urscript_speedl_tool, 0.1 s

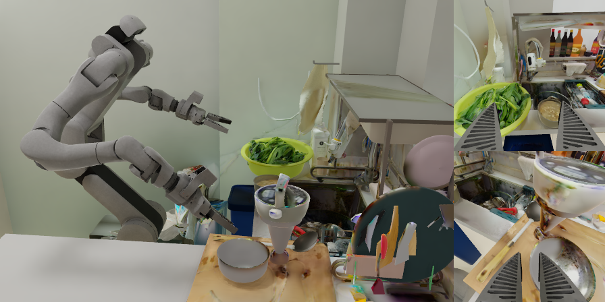R 11 656 1112, 69 70 17, 33 -10 -94, 35. L 3 520 1752, 93 35 -10, -12 2 -99, 119. Camera 796, 0 34 94, 100 0 0

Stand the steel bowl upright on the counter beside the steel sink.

speedl(in_tool([-0.011, 0.017, -0.006, 0.06, -0.02, -0.07]), a=5) # right
rq_move(178) # right
speedl(in_tool([0.000, 0.000, 0.000, 0.00, 0.00, 0.00]), a=5) # left
rq_move(1) # left
